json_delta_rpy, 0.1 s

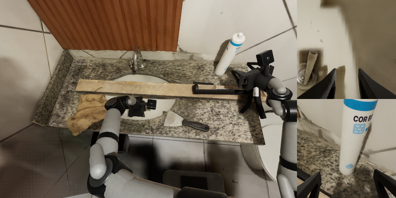R 602 -56 145, 84 38 -39, 45 -89 9, 71. L 479 361 -80, -3 -35 -94, -100 4 2, 29. Base. Camera 189 263 671, 44 9 -89, 6 -100 -7

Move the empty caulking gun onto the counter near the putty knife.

{"right": {"position": {"x": -5.8, "y": 0.7, "z": 0.7}, "rotation": {"roll": -2.6, "pitch": 1.7, "yaw": 2.5}, "grip": 0.80}, "left": {"position": {"x": 0.7, "y": 1.4, "z": 9.8}, "rotation": {"roll": 0.1, "pitch": -0.2, "yaw": 0.1}}}
